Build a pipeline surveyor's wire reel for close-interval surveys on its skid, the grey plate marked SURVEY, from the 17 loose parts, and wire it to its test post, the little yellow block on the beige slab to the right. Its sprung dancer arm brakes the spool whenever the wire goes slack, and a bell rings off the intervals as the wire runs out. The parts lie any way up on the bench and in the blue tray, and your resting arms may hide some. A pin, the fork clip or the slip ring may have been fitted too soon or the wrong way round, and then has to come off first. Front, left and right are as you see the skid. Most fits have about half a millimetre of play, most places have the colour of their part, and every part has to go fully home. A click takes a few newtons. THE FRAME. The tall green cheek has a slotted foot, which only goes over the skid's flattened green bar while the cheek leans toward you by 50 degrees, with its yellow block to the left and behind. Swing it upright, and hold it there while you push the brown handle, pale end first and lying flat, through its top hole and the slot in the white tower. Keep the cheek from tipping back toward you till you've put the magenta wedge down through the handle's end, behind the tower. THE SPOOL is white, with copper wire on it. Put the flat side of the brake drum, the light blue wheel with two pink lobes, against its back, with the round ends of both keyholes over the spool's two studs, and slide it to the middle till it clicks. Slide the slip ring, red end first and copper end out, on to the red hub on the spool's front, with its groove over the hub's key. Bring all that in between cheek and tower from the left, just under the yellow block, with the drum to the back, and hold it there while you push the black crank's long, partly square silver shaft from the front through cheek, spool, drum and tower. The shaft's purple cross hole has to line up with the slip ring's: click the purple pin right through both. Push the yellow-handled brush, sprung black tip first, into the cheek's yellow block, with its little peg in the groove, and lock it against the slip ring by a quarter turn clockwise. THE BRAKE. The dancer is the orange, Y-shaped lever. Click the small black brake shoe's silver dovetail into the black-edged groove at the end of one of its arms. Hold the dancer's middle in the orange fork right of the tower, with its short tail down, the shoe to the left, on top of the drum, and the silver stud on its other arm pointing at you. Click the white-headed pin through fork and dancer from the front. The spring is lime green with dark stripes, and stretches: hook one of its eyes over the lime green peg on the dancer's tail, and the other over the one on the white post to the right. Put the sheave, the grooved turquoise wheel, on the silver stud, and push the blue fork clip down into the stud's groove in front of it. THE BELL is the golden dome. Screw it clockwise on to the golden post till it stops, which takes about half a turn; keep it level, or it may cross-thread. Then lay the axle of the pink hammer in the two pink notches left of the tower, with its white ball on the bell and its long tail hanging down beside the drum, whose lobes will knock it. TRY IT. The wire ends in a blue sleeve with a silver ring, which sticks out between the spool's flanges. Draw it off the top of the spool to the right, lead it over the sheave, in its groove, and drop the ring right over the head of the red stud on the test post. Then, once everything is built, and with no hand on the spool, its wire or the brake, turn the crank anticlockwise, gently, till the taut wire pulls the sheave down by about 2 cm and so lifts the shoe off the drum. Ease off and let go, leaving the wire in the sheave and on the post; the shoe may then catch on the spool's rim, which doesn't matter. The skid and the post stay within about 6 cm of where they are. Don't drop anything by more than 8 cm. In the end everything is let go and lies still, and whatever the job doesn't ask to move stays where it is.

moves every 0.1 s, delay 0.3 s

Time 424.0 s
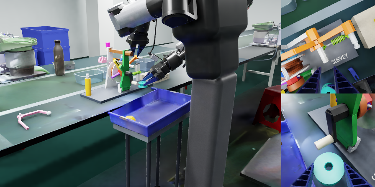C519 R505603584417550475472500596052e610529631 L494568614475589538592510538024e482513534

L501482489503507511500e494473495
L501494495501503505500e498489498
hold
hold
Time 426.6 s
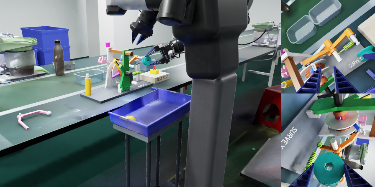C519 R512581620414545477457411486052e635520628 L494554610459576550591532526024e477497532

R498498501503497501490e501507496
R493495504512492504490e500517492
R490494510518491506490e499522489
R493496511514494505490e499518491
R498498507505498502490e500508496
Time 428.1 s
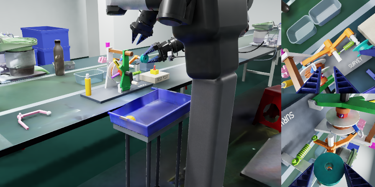C519 R509579623414544476465413464052e635528625 L494554610459576550591532526024e477497532

R497501501
R497500502
R497500502
R497500502
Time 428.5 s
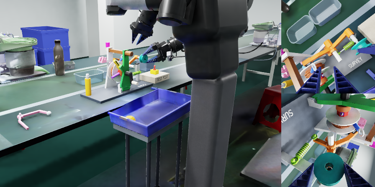C519 R507579624413544477466413464052e634529625 L494554610459576550591532526024e477497532

R497499501
R497499500
hold
hold
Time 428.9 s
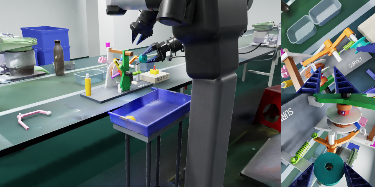C519 R507579625414545476465414464052e633529625 L494554610459576550591532526024e477497532

hold
R497500501
R496500503
R496500503
R496499503
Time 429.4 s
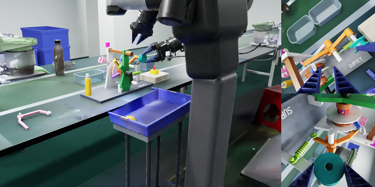C519 R506579626413544477466414463052e632529625 L494554610459576550591532526024e477497532

R496499503
R496499502
R496499502
R497500502
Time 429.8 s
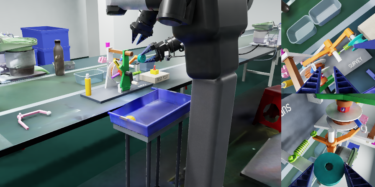C519 R505579627414544477465414464052e631530625 L494554610459576550591532526024e477497532

R497500501
R497499501
R497499501
R497500501
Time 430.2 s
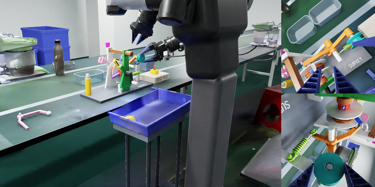C519 R503579628414544477465414463052e629531626 L494554610459576550591532526024e477497532

R496500502
R496499502
R496499502
R497499502
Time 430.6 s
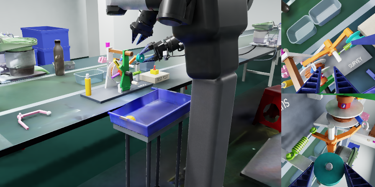C519 R503579629414545476465414463052e628531626 L494554610459576550591532526024e477497532

R497499501
hold
hold
hold
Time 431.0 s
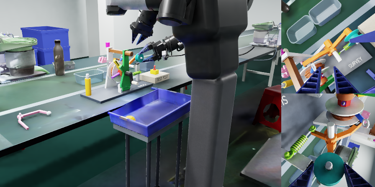C519 R501579630414544477465414464052e627531626 L494554610459576550591532526024e477497532

hold
R499500500
R498500500
hold
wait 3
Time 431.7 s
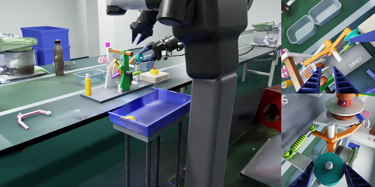C519 R501579630414545476465414463052e627531626 L494554610459576550591532526024e477497532

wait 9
R498499500500500501514
R498499500500500500513
R499499500500500500511
hold
hold
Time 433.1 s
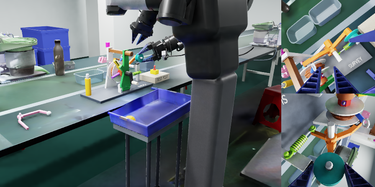C519 R501579630414544476466413464062e627531626 L494554610459576550591532526024e477497532

hold
R503499501
R506498502
R507497502
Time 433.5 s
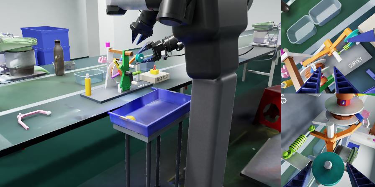C519 R501579630414544476466414463063e627531626 L494554610459576550591532526024e477497532

R507497502
R506497502
R505498502
R505498501
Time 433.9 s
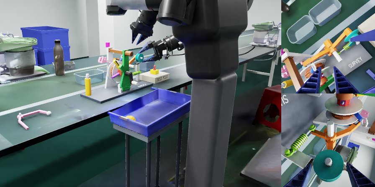C519 R503578630414544476466414463063e628531626 L494554610459576550591532526024e477497532

R505498501
R504498501
R503498501
R503499501
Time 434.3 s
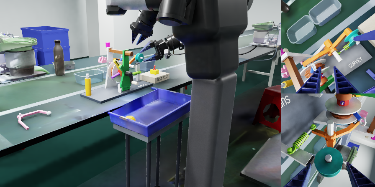C519 R505577631414544476466414463063e630530626 L494554610459576550591532526024e477497532

R504499501
R504499501
R504498501
R503498501
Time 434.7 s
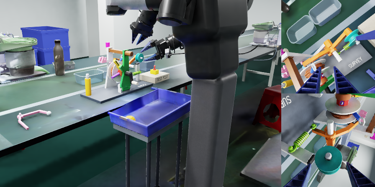C519 R506576631414544476466414463063e631529626 L494554610459576550591532526024e477497532

R503499501
R503499500
R504499500
R503498501
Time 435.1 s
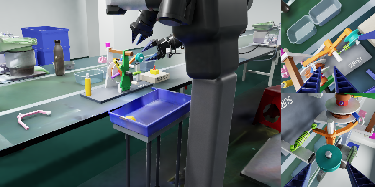C519 R507576632414544476466414463063e633529626 L494554610459576550591532526024e477497532

R502499501
hold
hold
hold
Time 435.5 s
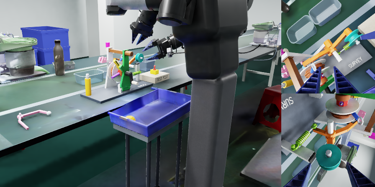C519 R509575632414544476466414463063e633528625 L494554610459576550591532526024e477497532

L499501500500500499500e498501497
L498503500502501495500e493506490
L496506499505501491500e486513479
L493508498507500488500e482520470
L489507497509500486500e480524460
L482504494512500485500e480525449
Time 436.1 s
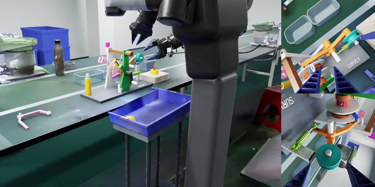C519 R509575632414544476466414463063e634528625 L493555610465577553593525526024e474500527

L476501489514499487500e482525440
L470497483515499490500e488522434
L468493476515499493500e493517430
L467490470515499497500e499509428
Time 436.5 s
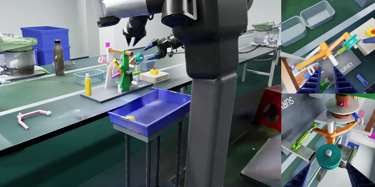C519 R509575632414544476466414463063e634528625 L486557608480572566596502528024e467508508

L471488467514501502500e505501430
L477487464511502505500e510493435
L486487464508504507500e513486443
L496488467506506508500e514481451
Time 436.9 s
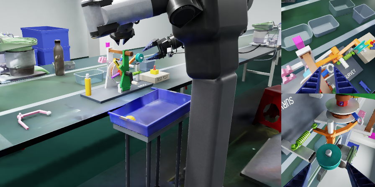C519 R509575632414544476466414463063e634528625 L475553599483559579596491527024e465513483

L504490471504508508500e514478460
L510492476502509507500e513477469
L512494481501508506500e510479478
L512497487501506505500e507484486
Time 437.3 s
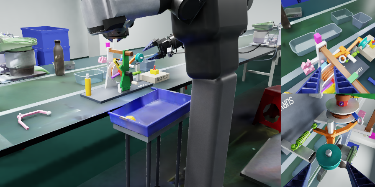C519 R509575632414544476466414463063e634528625 L470547585484547587598499519024e470507461

L508499492500504503500e504490492
L504500497e502496497
hold
hold
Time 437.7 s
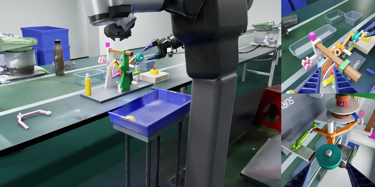C519 R509575632414544476466414463063e634528625 L475545578489545589599507509024e474499452

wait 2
L500500500501500500500e501502499
L499500500503500499500e503504496
L496500501505500497500e505508493
L492501499507500497500e508511490
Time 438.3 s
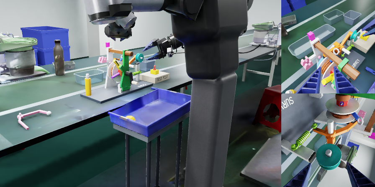C519 R509575632414544476466414463063e634528625 L475545578489545589599507508024e474499452

L489503496509500497500e511513487
L487506491510500497500e515515483
L485509484510499498500e519515480
L484513475508499499500e523512478
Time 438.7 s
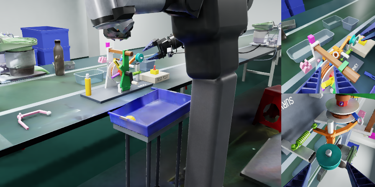C519 R509575632414544476466414463063e634528625 L474545578493535593600502507024e478503448

L486517467507499499500e526509476
L488520460505499500500e530506475
L493525452503500500500e533503475
L498528446501501501500e534498476
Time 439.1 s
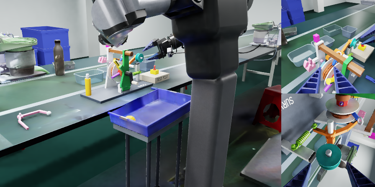C519 R509575632414544476466414463063e634528625 L469548571494523597600500506024e485508441

L503529443498501501500e534493478
L508527442496502501500e532489481
L512524444495502500500e530487484
L514522449495502499500e526487487
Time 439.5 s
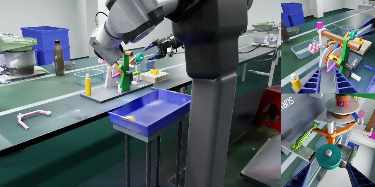C519 R509575632414544476466414463063e634528625 L469557552496518598600500504024e497508431

L515518456495502499500e521488491
L511513466495502500500e516490494
L507507479497501500500e510494496
L502503491e504497499
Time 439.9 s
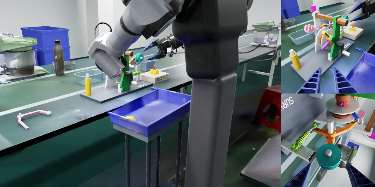C519 R509575632414544476466414463063e634528625 L475567528500525597600500500024e509504425

L500502497
L500501498
hold
hold
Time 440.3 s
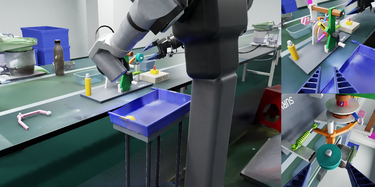C519 R509575632414544476466414463063e634528625 L477568523501527596600500499024e512501423

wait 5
R501500498501499498500e500496502
R504501494504497494500e499488507
R507501492508494491500e498480512
R510502494510493489500e497475513
R512502499511495488500e497473512
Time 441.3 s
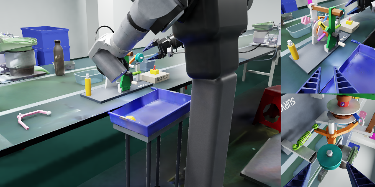C519 R510576632415547476464415462063e634526626 L477568523501527596600500499024e513501423

R511500503511498490500e499476510
R507498503507499494500e499484506
R503499500502499497500e499494502
hold
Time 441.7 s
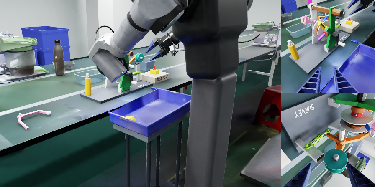C519 R514577631426564479454428448063e633517631 L477568523501527596600500499024e513501423

hold
hold
hold
hold
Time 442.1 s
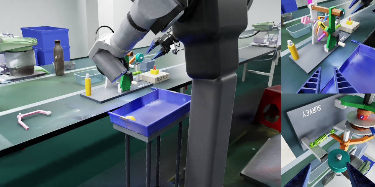C519 R516577631429568481451433445063e633514632 L477568523501527596600500499024e513501423

hold
R499504494500499499500e498502500
R500515480499496495500e492505502
R503528461498492489500e483509504
R507538449499490484500e474511505
R511542444503488480500e466512506
R515543448507487479500e459510505
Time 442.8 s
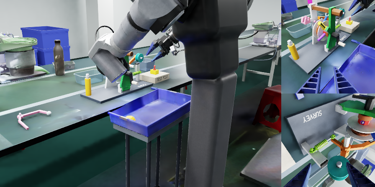C519 R516583624436573477449436443063e628516633 L477568523501527596600500499024e513501423

R516538460512488480500e455507505
R517532476518491482500e454503503
R512522489522492487500e455499501
R507513500522493491500e458496499
